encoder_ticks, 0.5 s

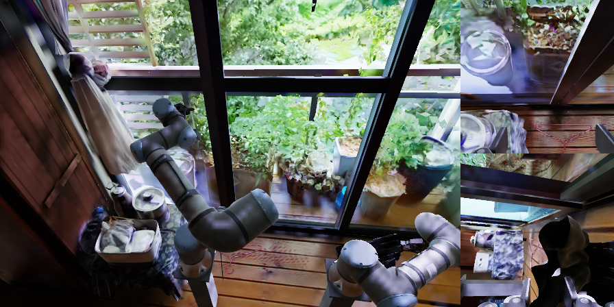R joints -144 -189 -33 -121 135 -84, 380 -752 194, 17 96 -22, 8 -24 -97, 36. L joints -44 -54 -111 -86 70 42, 374 394 910, 46 -1 -89, 1 -100 2, 88. Camera -560 -2 1703, 73 16 -67, 15 -99 -7
410,-97,1678,675,3584,1090,36,1553,1436,786,1066,2845,2525,88

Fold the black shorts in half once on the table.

411,-97,1676,677,3584,1091,35,1553,1436,786,1066,2845,2525,88
